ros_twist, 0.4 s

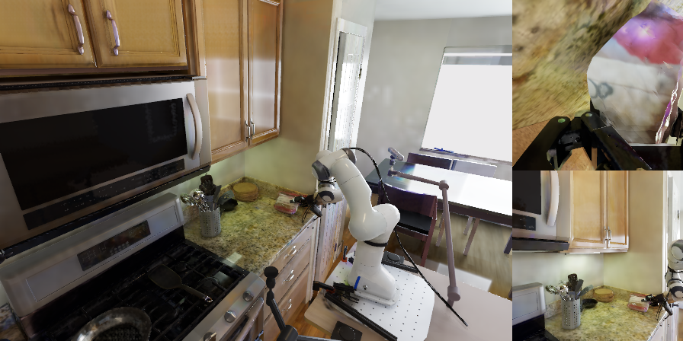R 599 -385 61, 89 20 -41, 15 71 69, 59. Camera -195 1074 985, 56 -73 -38, -79 -61 0

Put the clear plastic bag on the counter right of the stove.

twist: {linear: {x: 0.000, y: 0.046, z: 0.073}, angular: {x: 0.01, y: 0.00, z: 0.01}}
gripper: {position: 0.020}
